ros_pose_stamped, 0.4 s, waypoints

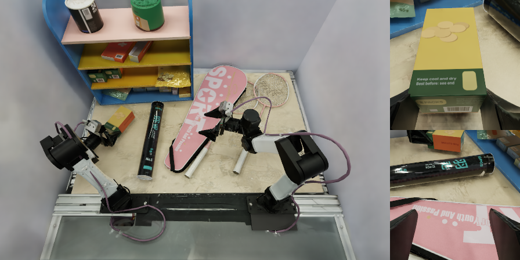R 306 -25 168, 27 96 -1, 96 -27 2, 85. L 341 412 51, 86 -49 -11, -49 -87 2, 64. Camera -166 10 954, 49 0 -87, 1 -100 0
right_pose: {position: {x: 0.3065, y: -0.0252, z: 0.1683}, orientation: {x: -0.560, y: -0.436, z: -0.565, w: 0.421}}
right_gripper: {position: 0.0850}
left_pose: {position: {x: 0.3407, y: 0.4121, z: 0.0506}, orientation: {x: 0.724, y: -0.184, z: 0.641, w: 0.178}}
left_gripper: {position: 0.0640}

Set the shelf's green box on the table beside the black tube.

right_pose: {position: {x: 0.3064, y: -0.0252, z: 0.1680}, orientation: {x: -0.561, y: -0.436, z: -0.564, w: 0.421}}
right_gripper: {position: 0.0860}
left_pose: {position: {x: 0.3405, y: 0.4126, z: 0.0382}, orientation: {x: 0.724, y: -0.183, z: 0.641, w: 0.176}}
left_gripper: {position: 0.0227}
